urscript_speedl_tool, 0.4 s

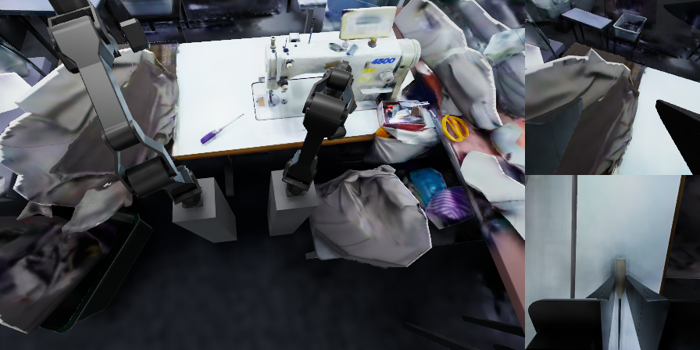R 241 760 492, 17 98 4, 21 0 -98, 9. L -384 453 517, -35 65 67, 89 0 46, 85. Camera 774, 0 93 36, 100 0 0

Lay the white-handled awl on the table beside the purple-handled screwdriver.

speedl(in_tool([0.007, 0.001, -0.035, 0.02, 0.00, 0.00]), a=5) # right
rq_move(255) # right
speedl(in_tool([0.000, 0.000, 0.000, 0.00, 0.00, 0.00]), a=5) # left
rq_move(2) # left
